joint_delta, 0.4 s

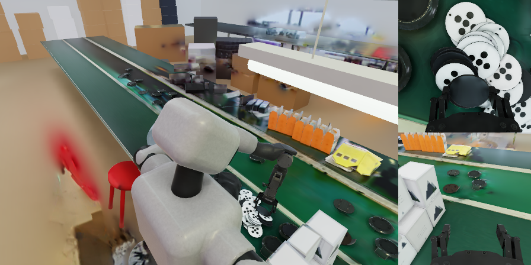R joints -41 18 71 -119 32 28 71, 259 -443 225, 90 34 -28, 35 -94 -1, 72. L joints -92 0 137 -42 -47 -38 -80, 436 58 25, -37 -3 -93, -40 91 12, 61. Camera -211 -349 868, 50 70 -52, 81 -58 0

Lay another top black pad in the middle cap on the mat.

L444474590490394475499494
